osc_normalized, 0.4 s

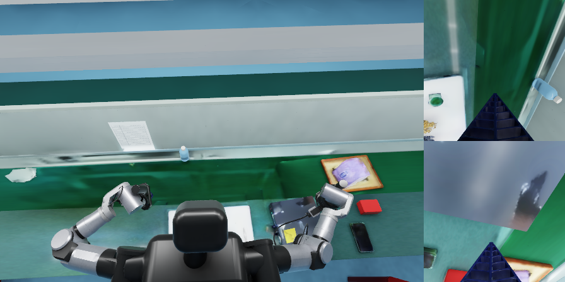R 315 -652 105, 15 -10 -98, 88 48 8, 0. L 379 240 190, 39 -7 -92, 91 15 38, 0. Camera -139 -49 1429, 56 -2 -83, -5 -100 0

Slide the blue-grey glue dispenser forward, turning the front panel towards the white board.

[-0.111, -0.088, -0.019, 0.176, -0.197, -0.290, 1.00, 0.000, 0.000, 0.000, 0.000, 0.000, 0.000, 1.00]
